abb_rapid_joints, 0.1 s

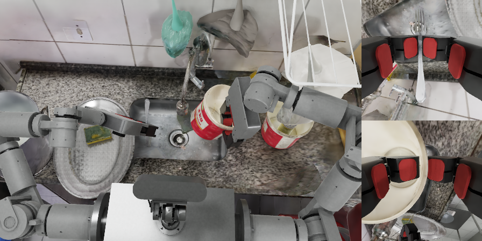R joints -114 -81 159 -92 -27 -79 -33, 397 -177 166, 7 13 -99, -98 -17 -10, 1. L joints -15 61 -14 -120 -92 80 106, 410 135 133, 32 -37 -87, 42 88 -22, 2. Camera -129 -34 1334, 43 2 -90, 6 -100 0
T_ROB_R: MoveAbsJ [-114.3,-81.2,158.9,-91.6,-27.2,-79.1,-32.7], vmax, fine, tool0;
T_ROB_R: g_MoveTo 1.3;
T_ROB_L: MoveAbsJ [-14.6,60.7,-14.4,-119.7,-91.9,80.2,106.2], vmax, fine, tool0;
T_ROB_L: g_MoveTo 2.3;

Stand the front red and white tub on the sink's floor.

T_ROB_R: MoveAbsJ [-116.5,-79.7,159.5,-90.2,-29.7,-79.7,-32.7], vmax, fine, tool0;
T_ROB_R: g_MoveTo 0.0;
T_ROB_L: MoveAbsJ [-14.7,61.0,-14.4,-119.7,-91.9,80.2,106.0], vmax, fine, tool0;
T_ROB_L: g_MoveTo 0.0;
